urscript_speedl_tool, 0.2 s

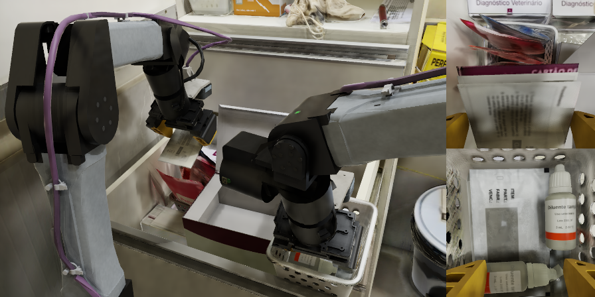R 103 435 386, 21 93 31, 88 -5 -46, 54. L -109 404 682, 10 94 32, 91 5 -42, 75. Camera 239, -5 54 84, 100 9 0

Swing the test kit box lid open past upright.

speedl(in_tool([-0.001, 0.000, 0.003, -0.02, 0.01, 0.00]), a=5) # right
rq_move(116) # right
speedl(in_tool([-0.057, 0.073, -0.019, -0.04, -0.01, -0.03]), a=5) # left
rq_move(72) # left
